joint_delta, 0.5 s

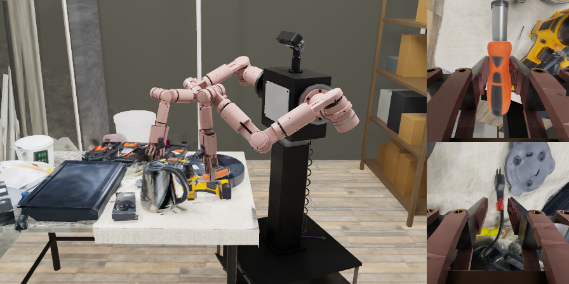R joints -24 84 71 -42 28 86 -86, 590 -179 67, 26 9 -96, 91 32 27, 29. L joints -149 -98 119 -77 -40 124 -71, 434 201 148, -9 -4 -100, 17 -99 2, 26. Camera 938 1615 838, -32 -88 -34, -94 34 0

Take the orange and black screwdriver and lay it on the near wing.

R491490514253542724774531 L490374467502541532206474
